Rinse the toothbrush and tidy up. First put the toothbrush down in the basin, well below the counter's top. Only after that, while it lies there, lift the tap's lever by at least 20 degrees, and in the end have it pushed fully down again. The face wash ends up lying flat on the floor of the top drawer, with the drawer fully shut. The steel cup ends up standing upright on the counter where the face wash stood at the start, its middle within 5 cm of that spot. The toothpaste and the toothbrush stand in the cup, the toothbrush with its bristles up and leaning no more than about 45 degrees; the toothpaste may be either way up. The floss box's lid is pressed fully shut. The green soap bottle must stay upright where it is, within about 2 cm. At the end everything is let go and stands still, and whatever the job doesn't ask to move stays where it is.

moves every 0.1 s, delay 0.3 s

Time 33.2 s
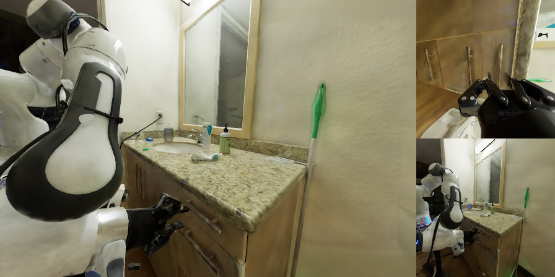C508 R486573341561536571526407525042e411453358

R497495502
R498495500
R499497499
R499498499
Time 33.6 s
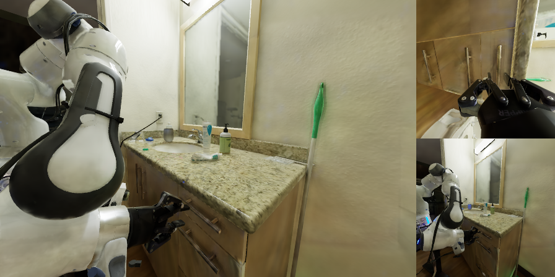C508 R486572343561535571526407524042e411452359

hold
hold
R500502500
R500502500
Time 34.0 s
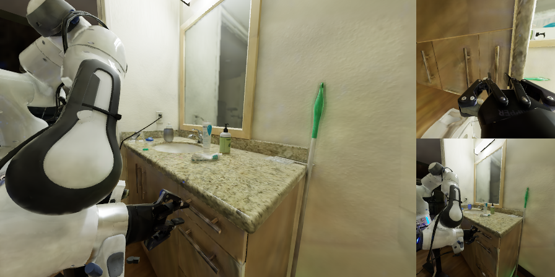C508 R486571343562535570526406523042e410451359

R500502500
R500502499
R500502499
R500502499
R500502500
R500502500
R500502500
R506505505
R511507509
R515508512
R517509511
R517510508
R516510505
R515510504
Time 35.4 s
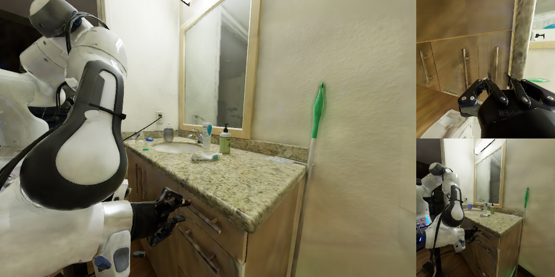C508 R487570345561534571525406524042e411451360

R515510503
R515509504
R514509504
R512508502
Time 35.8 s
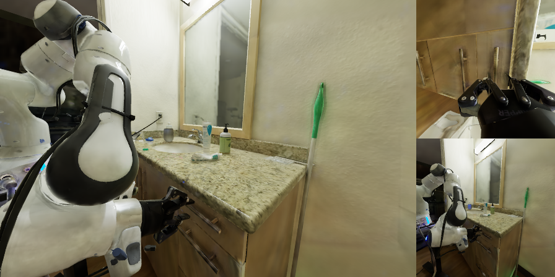C508 R490571348561534572524406524042e411452361

R510508500
R509508498
R509508497500502502500
R507506497
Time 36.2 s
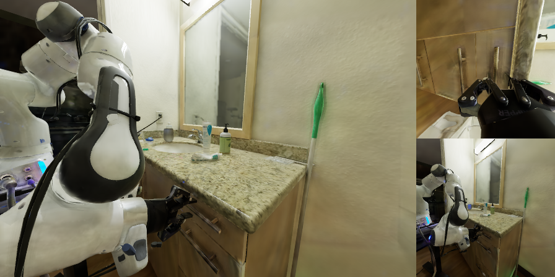C508 R491571350561534572524406525042e411452362

R505504498
R503502498
hold
hold
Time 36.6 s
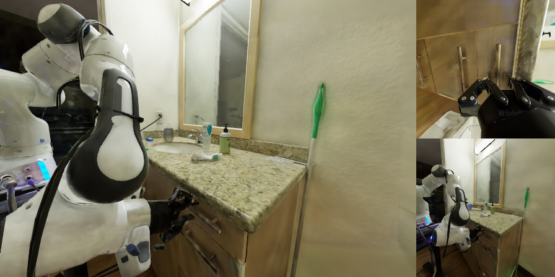C508 R493573350561536571526407525042e412453362

R499498499
R499498499
hold
hold
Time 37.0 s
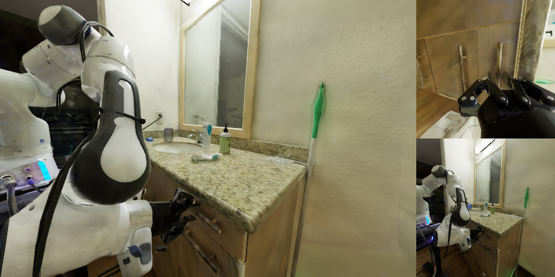C508 R494574350561536571526407525042e412454362

R499498501
R499498501
R499498501
R499498501
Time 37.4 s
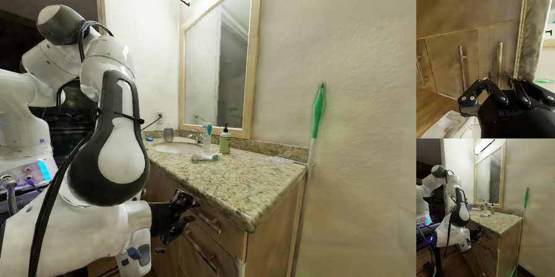C508 R494574349561536571526407524042e412454362

R499498501
R499498501
R499498501
R499498501
R499498501
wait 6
R498500500500500500460
R498500500500500500460
R498500500500500500460
R499500500500500500469
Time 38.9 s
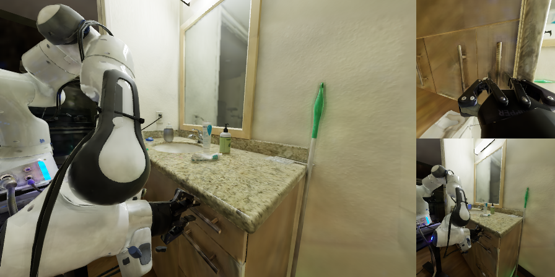C508 R494573349561535571526407524041e412454362

R500499500500500500479
R499501500500500500487
R499501500500500500487
R499501500500500500487
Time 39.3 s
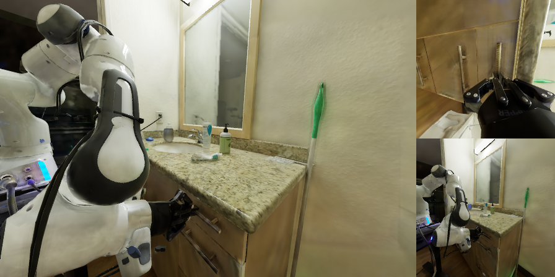C508 R494573349561535571526406524013e412453362

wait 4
R497501498499500501490
R495501496
R489500490498500502490
R483500484497500504490
R474501476494500506490
R467501469492500508490
R461501463490500511490
R457501459488501513490
R454501456486501515490
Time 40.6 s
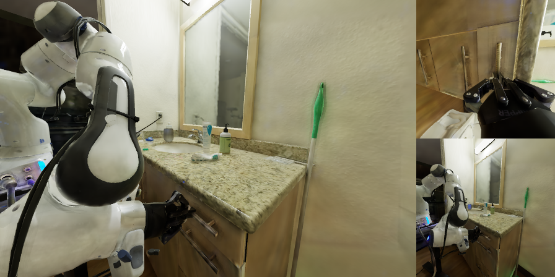C508 R490573346561538570527407526013e411452361

R452502455484501517490
R452502454484501518490
R452502455483501518490
R452502455483501518490
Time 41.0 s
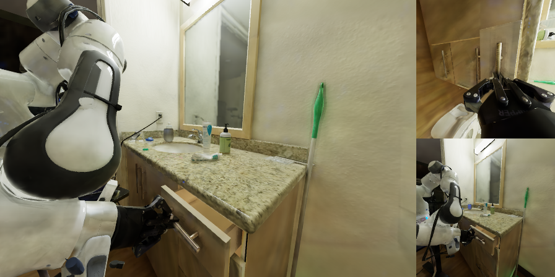C508 R479574335556550566536413535013e409447360

R452502455483501518490
R455502457484501517490
R457502460485501516490
R467502468488501513490
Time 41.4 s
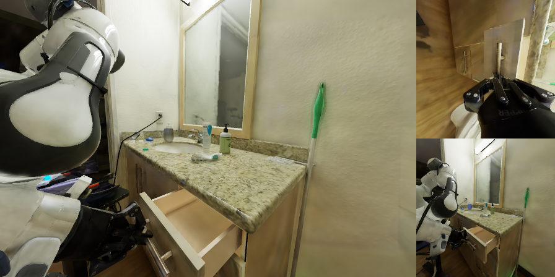C508 R465574323547566558548425547013e407442362

R474502476490501511490
R484502485493501508490
R491502491494501507490
R494502494495501506490
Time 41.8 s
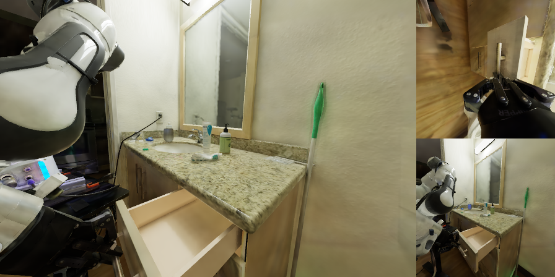C508 R454574312539577550556437554013e406440363

R495502495496501505490
R495502495496501505490
R495502495496501505490
R496502496497501504490
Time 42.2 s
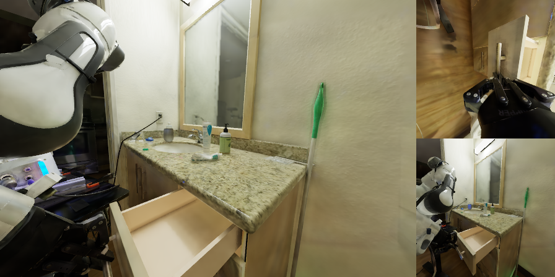C508 R452574310537580548557440555013e406440364

R497502497498500503490
R498502498
R498502498
R498502498
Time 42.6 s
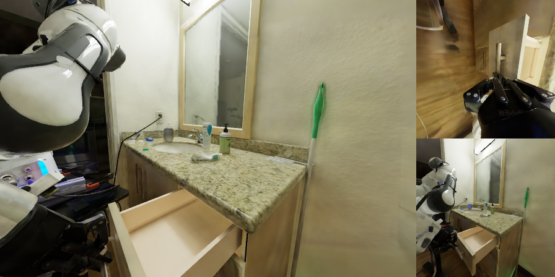C508 R452574310535582545559443557013e406439366

R499502499
hold
hold
hold
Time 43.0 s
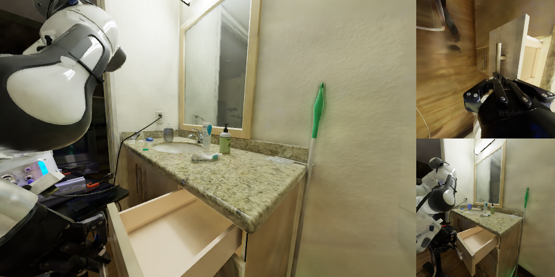C508 R451574309534583545560444557013e406439366

R500502500500500500514
R500502500500500500514
R500502500500500500514
R504500500500500499506
R508497500
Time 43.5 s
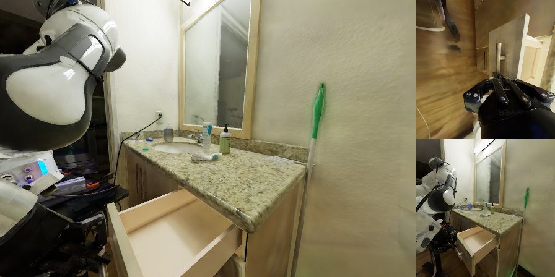C508 R450574309534583545560444557016e406439366

R508497500
R508497500
R508497500
R508497500
R508497500
R508497500
R506491497
R502485494
R495468488504504499500
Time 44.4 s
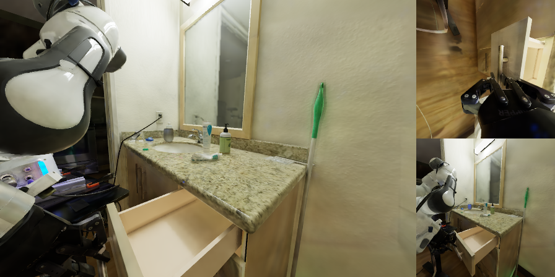C508 R449575309533583545561445557026e406440366

R489452485508508499500
R494440503518516502500
R500435521527522504500
R512441549531521506540
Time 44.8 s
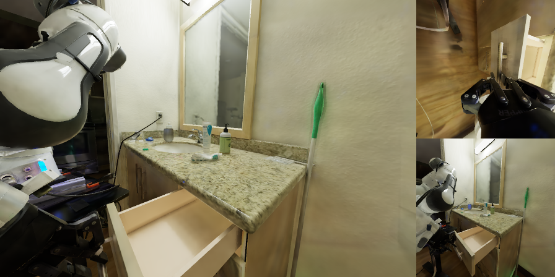C508 R449572306533584543562446557026e405438366

R520449568532518508540
R526457579530513509540
R528463586529510510540
R528466587528508511531
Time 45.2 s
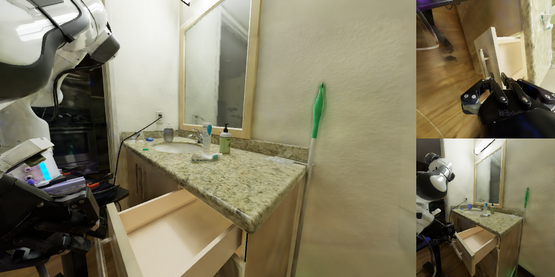C508 R451557310538576553573440532033e400432365

R528467586527507511522
R528466583526507511513
R530464581525508511505
R530463580525509511500
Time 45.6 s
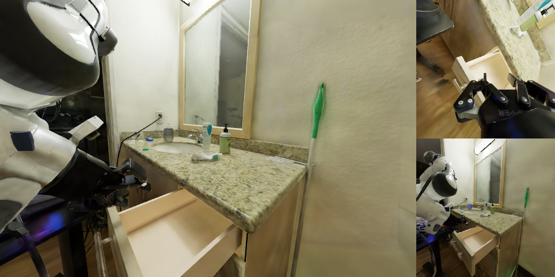C508 R461549333537564567582444509068e397427368

R531463579524509511500
R530462578524509511500
R529462578523509512500
R529462577522509512500
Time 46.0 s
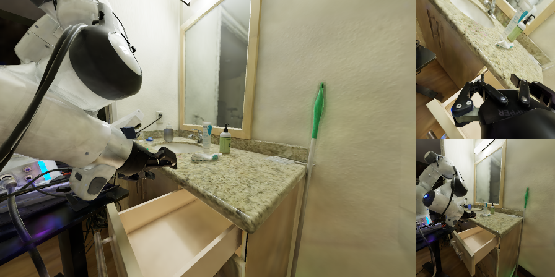C508 R470543356534553578589454493077e395424372

R529462577522509513500
R529462576521509513500
R530464575520509514500
R531465572519509514500
